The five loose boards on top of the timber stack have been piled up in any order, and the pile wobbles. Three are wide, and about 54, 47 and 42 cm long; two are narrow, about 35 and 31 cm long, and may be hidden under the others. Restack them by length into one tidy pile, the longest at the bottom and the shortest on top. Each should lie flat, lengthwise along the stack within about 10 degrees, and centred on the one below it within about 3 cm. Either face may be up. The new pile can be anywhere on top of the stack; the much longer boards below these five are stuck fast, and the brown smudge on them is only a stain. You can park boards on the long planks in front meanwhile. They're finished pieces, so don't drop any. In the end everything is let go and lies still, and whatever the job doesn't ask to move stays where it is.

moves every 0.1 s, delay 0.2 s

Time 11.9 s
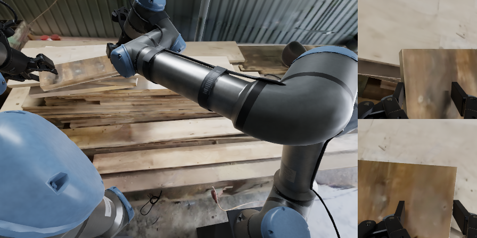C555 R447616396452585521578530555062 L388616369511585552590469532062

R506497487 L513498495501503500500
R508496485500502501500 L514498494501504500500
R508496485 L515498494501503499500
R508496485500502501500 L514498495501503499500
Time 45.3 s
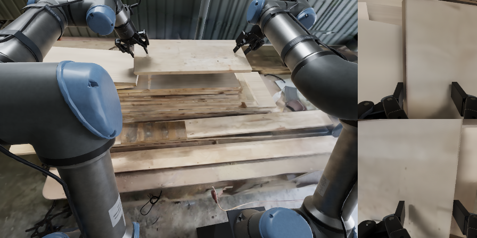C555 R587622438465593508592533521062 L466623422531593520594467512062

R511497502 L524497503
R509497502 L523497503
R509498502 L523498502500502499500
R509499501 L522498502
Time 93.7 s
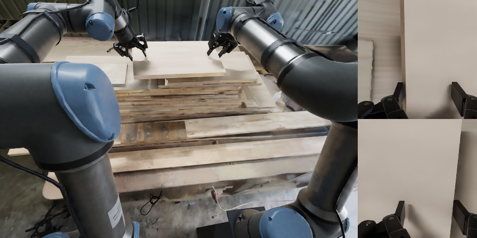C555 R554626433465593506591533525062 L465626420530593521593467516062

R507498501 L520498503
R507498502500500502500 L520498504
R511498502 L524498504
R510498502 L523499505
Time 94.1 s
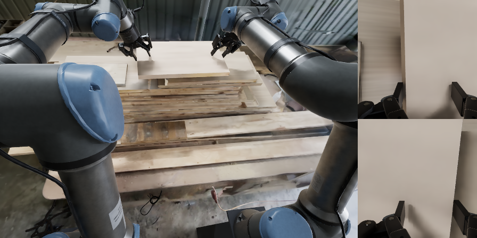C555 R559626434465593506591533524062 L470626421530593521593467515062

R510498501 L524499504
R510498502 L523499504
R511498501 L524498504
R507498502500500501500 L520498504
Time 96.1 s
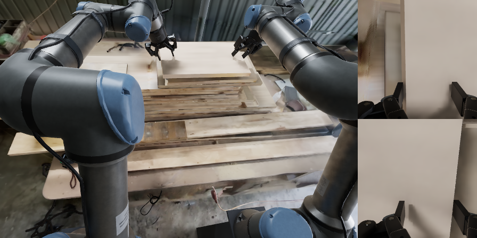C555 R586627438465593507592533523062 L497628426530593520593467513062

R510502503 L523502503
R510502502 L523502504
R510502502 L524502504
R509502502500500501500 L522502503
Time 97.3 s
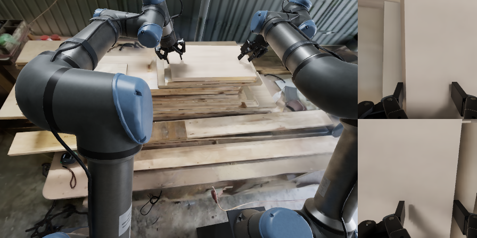C555 R595633439465593507592533522062 L506633428530593520593467513062

R506498501 L494499500
R508494501 L491493500
R508489501 L492488500
R506487501 L494486500
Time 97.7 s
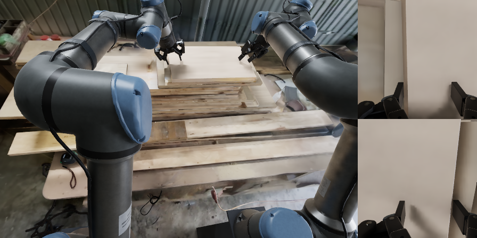C555 R597632439464593507591534522061 L505633428531593520593466512062

R505484501 L496483501
R504484501 L495483500
R503489500 L496488500
R502489500 L497488500
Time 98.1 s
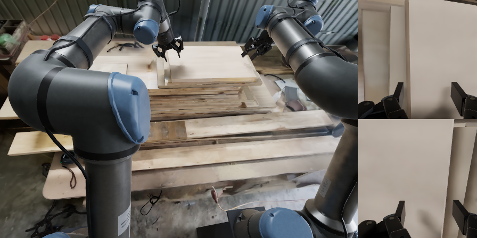C555 R599627439464593507591534522061 L503628428531593520593466512062

R501488500 L499486501
R501483501 L498481501
R502483501 L498482501
R502483500 L498482501
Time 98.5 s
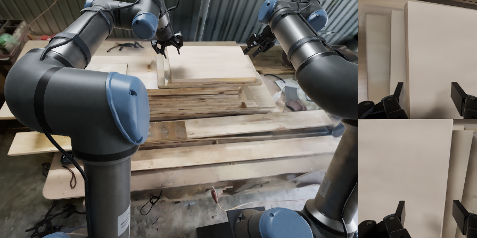C555 R599623439464593507591534522061 L502623428531593520593466512062

R502485500 L499483501
R501485500 L498483500
R501484501 L498483500
R501484500 L498482500
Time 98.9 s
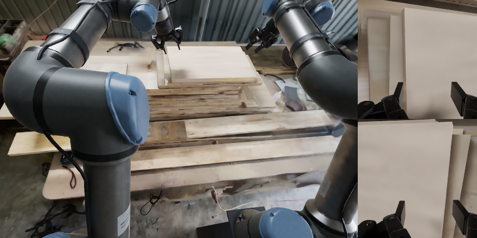C555 R600617439464593507591534522061 L502618428531593520593466512062

R501484500 L499482501
R502484500 L498483501
R502484501 L498483501
R502485501 L498484501
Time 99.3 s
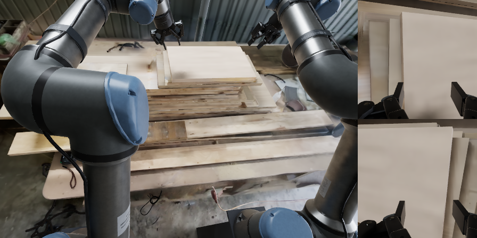C555 R600611439464593507591534522061 L502611428531593520593466512062

R501485500 L499484501
R501484500 L498484501
R501484500 L498485501
R502484501 L498485501
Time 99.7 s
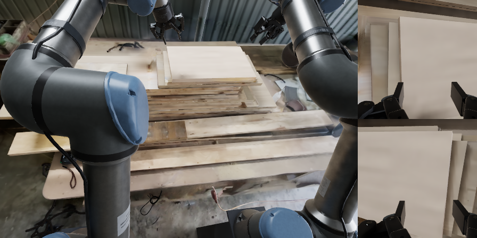C555 R600605439464593507591534522061 L501605428531593520593466512062

R502485500 L499487501
R501491500 L499492501
R500496500 L499498501
L499501501
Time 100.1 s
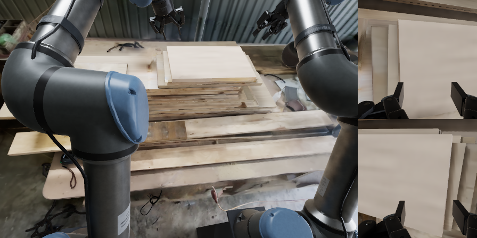C555 R600599439464593507591534522061 L501600428531593520593466512062

L499502501
L499502501
L499502501
hold
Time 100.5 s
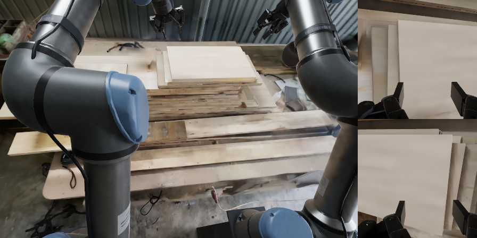C555 R600599440464593507591534522061 L501600428531593520593466512062

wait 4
L490502502
L461509509499501501500
L420517516499501502500
L379525518499502503500
L348533512499502502500
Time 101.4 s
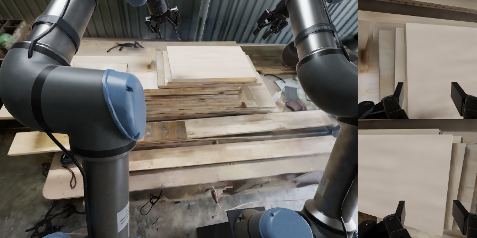C555 R600599440464593507591534522061 L489603431531593519594467512062

L395521504
L385522495
L367525484500501500500
L380523485
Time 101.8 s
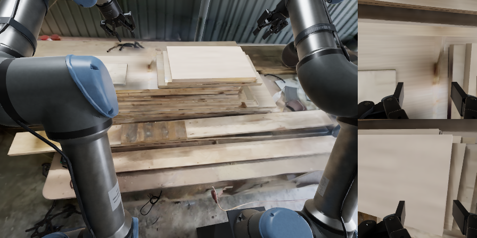C555 R600599440464593507591534522061 L447613433529594518594468510062

L385522475500502500500
L382524463
L394521466
L411518463501501498500
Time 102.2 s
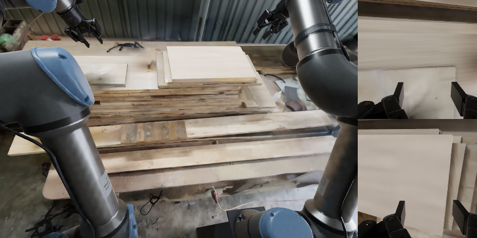C555 R600599440464593507591534522061 L405621426530594517595469509062

L418516461
L404519451502501498500
L443512468
L476504485
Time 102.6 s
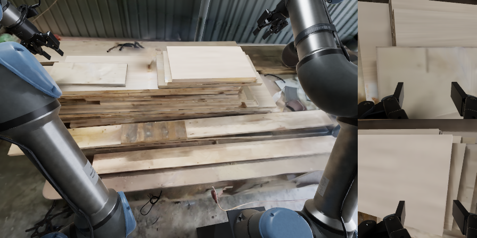C555 R600599440464593507591534522061 L364630409532593518594467507062

L496499496
L501498499
L501498499
L500497500
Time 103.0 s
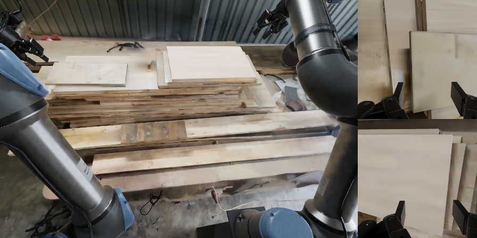C555 R600599440464593507591534522061 L358632405532593518594466507062

L500497500
L500498500
hold
R494502502
R475507507500501499500
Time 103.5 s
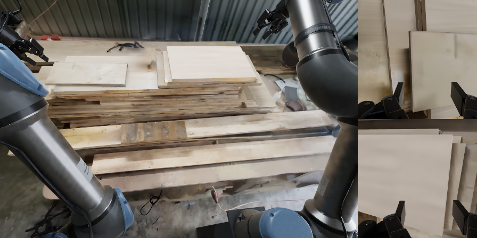C555 R600600440464593507591534522061 L358632405532593518594466507062

R446513514
R415520517499502497500
R390522517499502497500
R368528512499503497500
R352532504500503498500
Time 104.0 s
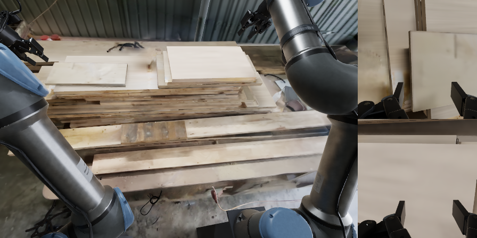C555 R574606445466594507593532520061 L358632405532593518594466507062

R401522499
R395522491500502499500
R380524481500503500500
R392522481
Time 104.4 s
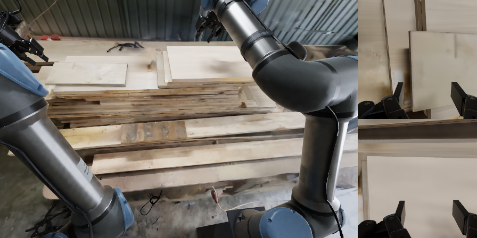C555 R534614445468595508594530517061 L358632405532593518594466507062

R396522472501503500500
R391522463501503501500
R402519466
R413516463501502502500
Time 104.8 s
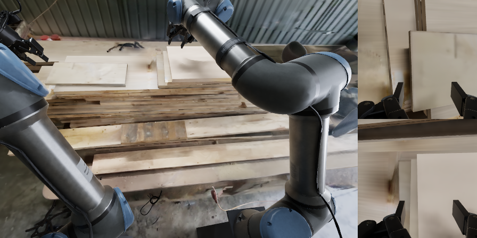C555 R489623435468594510594530514061 L358632405532593518594466507062

R416518458501503502500
R397520444500503502500
R424514454500503502500
R454509471
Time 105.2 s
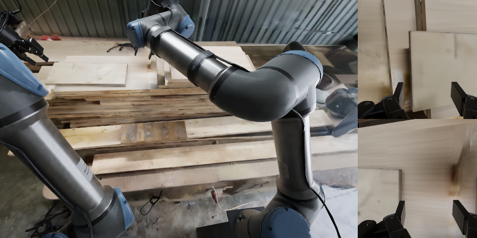C555 R457629419466593512594533511061 L358632405532593518594466507062

R480505486
R495499497
hold
hold
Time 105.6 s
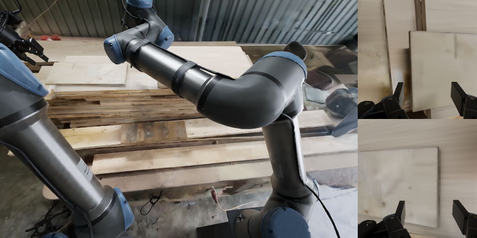C555 R445632412466593512594533509061 L358632405532593518594466507062

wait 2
R497505502 L502505502
R495510504 L504510505
R493514506 L505515507
R493514506 L505517507
R492514506 L505518506
R492514506 L506518506
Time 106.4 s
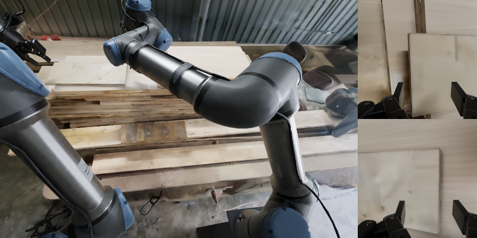C555 R444636414466593512594533509061 L359635407532593519594467507062

R492514506 L506518507
R493514506 L506517507
R495510504 L504513505
R497509502 L503513502
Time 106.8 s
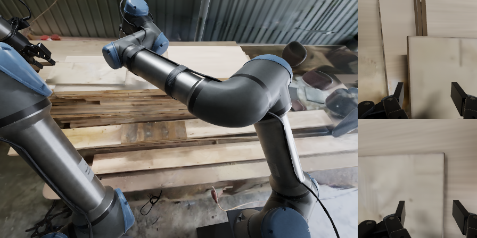C555 R441641416466593512594533509061 L361640409532593519594467507062

R498510501 L503513501
R498509500 L503512500
R498508500 L502509500
R499505499 L501507500
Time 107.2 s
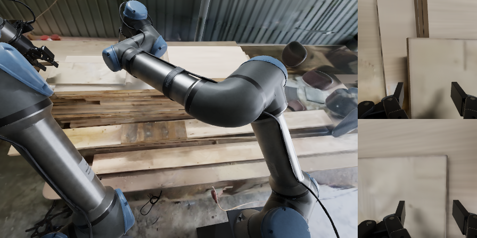C555 R440643416465593513594534509061 L362643410532593519594467507062

R499506500 L502507501
R499506499 L502508501
R498506500 L503508501
R498506499 L503508500
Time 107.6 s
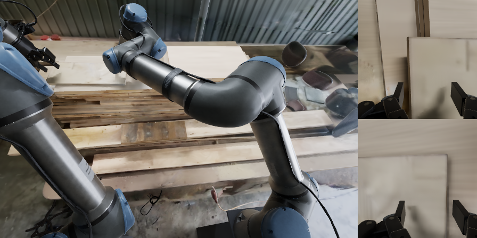C555 R440645416465593513594534509061 L362645410532593519594467507062

R496505500 L505506500
R494502499 L507505500
R493501499 L507502501
R494500498 L507501502
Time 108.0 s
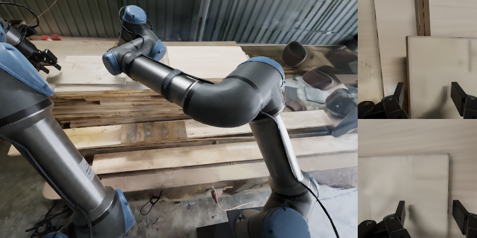C555 R438647416465593513594534509061 L363647410532593518594466507062

R496500498 L505501502
R496500498 L505501501
R496499498 L505501501
R496499498 L505500501
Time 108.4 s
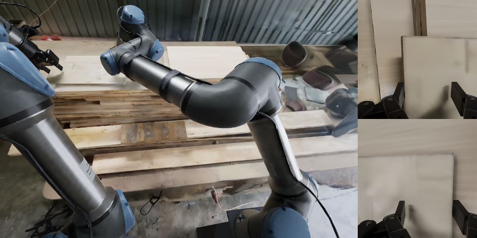C555 R438647416466593513594533509062 L364647410532593519594467507062

R495497497 L505498501
R495495497 L505496501
R495489497 L505491501
R495484498 L505486501
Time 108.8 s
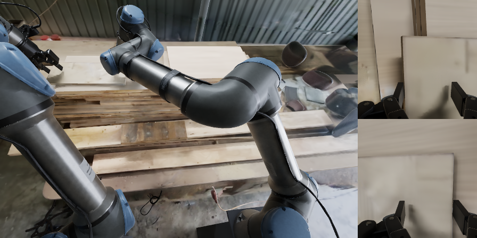C555 R438646416466593513594533509062 L364647410531593519594467507062

R495482498 L505486501
R495487498 L505491501
R496492497 L505498501
R496495497 L505500501
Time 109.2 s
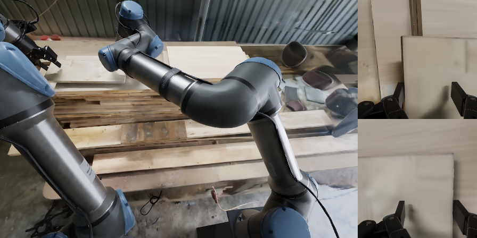C555 R437643416467593512594533509062 L364642410531593519594467507062

R496495497 L505500501
R495496498 L505500501
R495496498 L505500501
R496496498 L505500501
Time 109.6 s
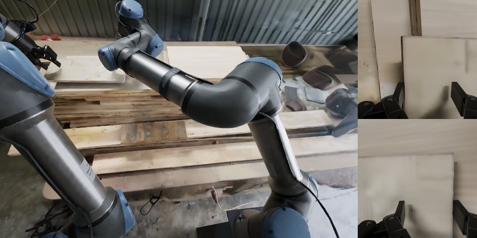C555 R438642416466593512594533509062 L364642410531593519594467507062

R496498497 L505500501
R496498497 L505500501
R496497497 L505500501
R495496497 L505500501
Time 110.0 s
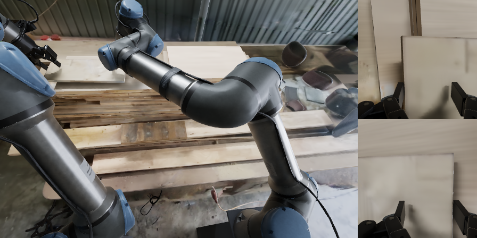C555 R438642416466593513594533509062 L364642410531593518594467507062

R495496497 L505500501
R496496497 L505500501
R501494498 L510499502
R506491499 L515497503
R506491499500498501500 L515497502
R507491500 L516496502
R508492500 L517496502500499499500
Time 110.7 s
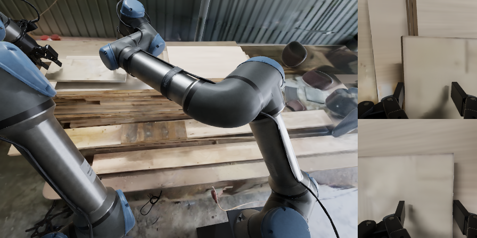C555 R439641416467593513594533509062 L366641410531593519594467507062

R512490501 L521494504
R512490500 L521494503
R512490500 L521494503
R511490500 L521494503
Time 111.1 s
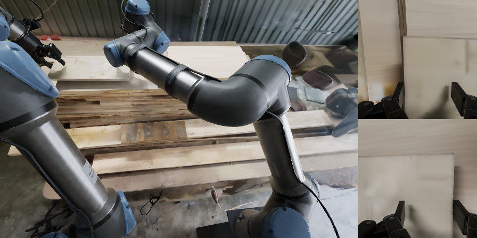C555 R444639417466593512594533510062 L371639411531593519594467508062

R512490500 L521494504
R512490500 L521494503
R512491500 L521494503
R511491500 L521494503
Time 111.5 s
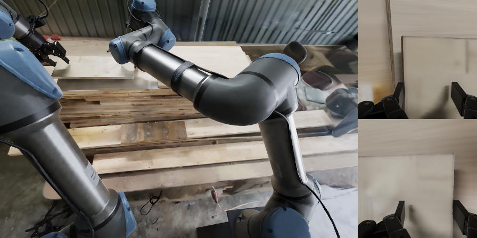C555 R450637418466593512594533510062 L377637412531593519594467508062

R512490500 L521494503
R512490500 L521494503
R512490500 L521494503
R512491500 L521494503
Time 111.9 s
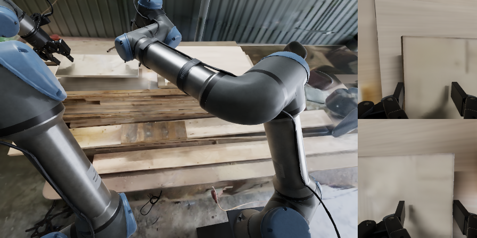C555 R455635419466593512594533510062 L381635412531593519594467508062

R512491500 L521494503
R512491500 L521494503
R511491500 L521494503
R512491500 L521493502
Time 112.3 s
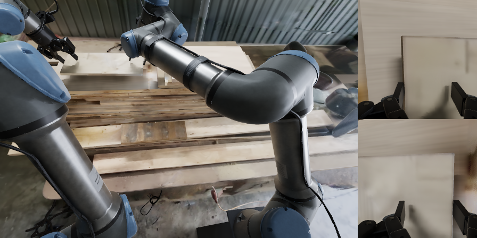C555 R460632420466593512594533510062 L387632413531593519594467508062

R512490500 L521493503
R512490500 L521494503
R512491500 L521494503
R512491501 L521493503
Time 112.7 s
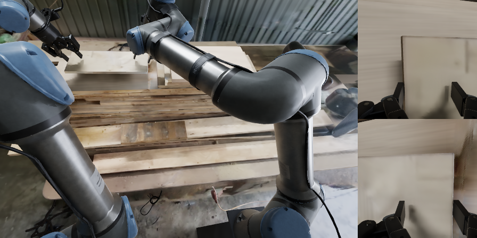C555 R466630421466593512594533510062 L393630414531593519594467508062

R512491500 L521494502
R511491500 L521494502
R512491500500498501500 L521494502
R512491501 L521494503500499499500
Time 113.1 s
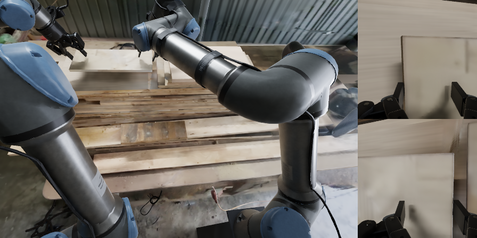C555 R472627422466593512594533510062 L398627415531593519594467508062

R512491500 L521493503
R511491500 L521493503
R511491500 L521494502
R511490500 L521493502
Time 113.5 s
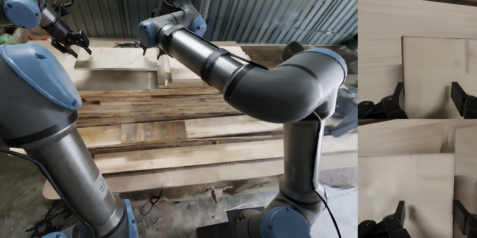C555 R477625423466593512594533511062 L404625416531593519594467509062

R512490500 L521493502
R512491500 L521494502
R512492500 L521495503
R512494500 L521496503
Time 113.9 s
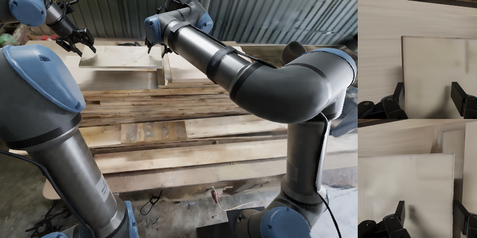C555 R483623424466593512594533511062 L409623416531593519594467509062

R512494500 L521496503
R511495500 L520497502
R511496500 L521498502
R512497500 L521499502
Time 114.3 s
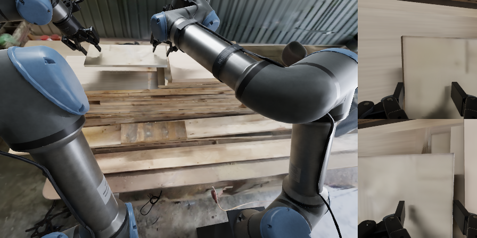C555 R488621424466593512594533511062 L415622417531593519594467509062

R513497500 L522500503
R512497500 L522500503
R512497501 L522500503
R512498501 L522501502
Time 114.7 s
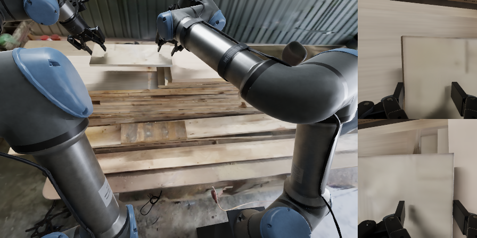C555 R494621425466593512594533511062 L421621418531593519594467509062

R513497500 L522500502
R512498500 L521500502
R511497500 L521500502
R511498501 L521500502
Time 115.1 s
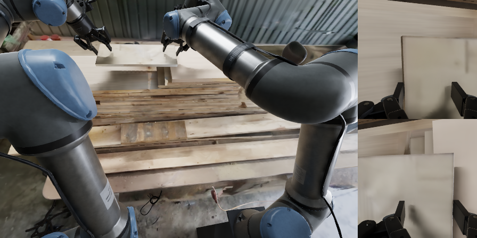C555 R500621426466593512594533511062 L427621419531593519594467509062

R512497500 L522500502
R513497500 L522500502
R513497500 L522500502
R513498501 L522501502
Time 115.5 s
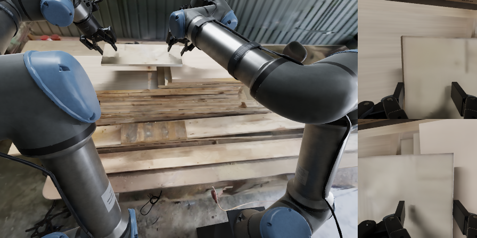C555 R505621427466593512594533511062 L432621420531593519594467509062

R513498501 L522501502
R511498500 L521501502
R511497500 L521501502
R511497500 L521501502
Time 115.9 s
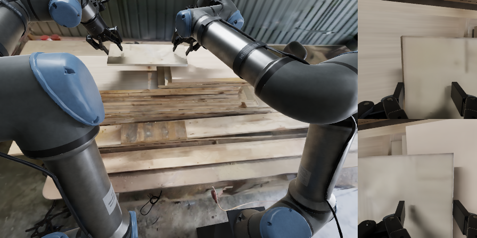C555 R511621428466593512594533511062 L438621420531593519594467509062

R513497501 L522501502500500499500
R512498500500498501500 L522502503
R513498501 L522502503
R512498500 L522502502
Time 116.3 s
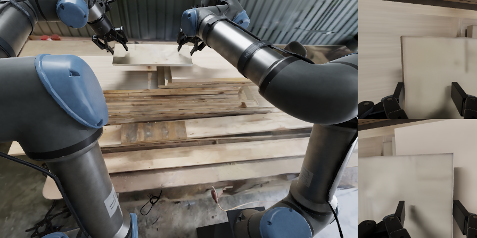C555 R517621429466593512594533511062 L444621421531593520594467510062

R512497501 L522501502
R511497500 L520501502
R511498501 L521502503
R512497500 L521502503
